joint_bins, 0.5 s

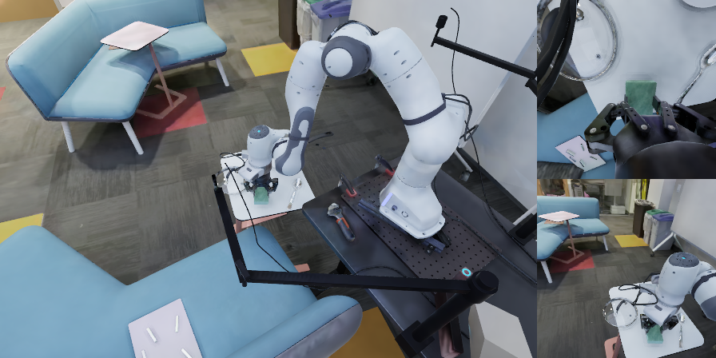R joints 28 48 10 -122 -36 167 -82, 384 351 46, 1 0 -100, -51 -86 -1, 51. Camera -330 743 1057, 57 -34 -75, -52 -86 0

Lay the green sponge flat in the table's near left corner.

144 141 129 152 142 117 155 31
